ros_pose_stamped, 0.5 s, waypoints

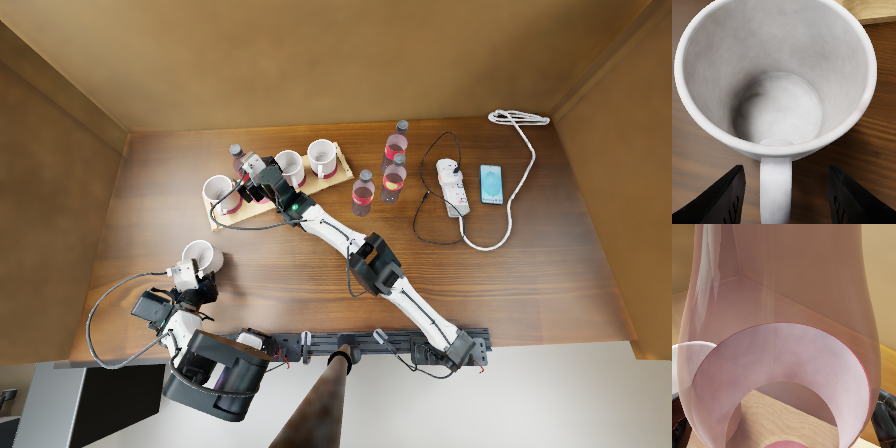R 493 322 142, 63 73 -25, 76 -65 0, 93. L 190 440 62, 70 13 -70, 23 -97 5, 44. Camera 56 25 879, 34 4 -94, 1 -100 -4
right_pose: {position: {x: 0.4932, y: 0.3220, z: 0.1418}, orientation: {x: -0.718, y: -0.330, z: -0.558, w: 0.255}}
right_gripper: {position: 0.0931}
left_pose: {position: {x: 0.1897, y: 0.4395, z: 0.0622}, orientation: {x: -0.915, y: -0.117, z: -0.385, w: 0.021}}
left_gripper: {position: 0.0436}

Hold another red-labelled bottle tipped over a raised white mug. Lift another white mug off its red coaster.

right_pose: {position: {x: 0.4610, y: 0.2841, z: 0.1617}, orientation: {x: -0.721, y: -0.323, z: -0.559, w: 0.251}}
right_gripper: {position: 0.0935}
left_pose: {position: {x: 0.1725, y: 0.4377, z: 0.0933}, orientation: {x: -0.917, y: -0.117, z: -0.381, w: 0.029}}
left_gripper: {position: 0.0442}
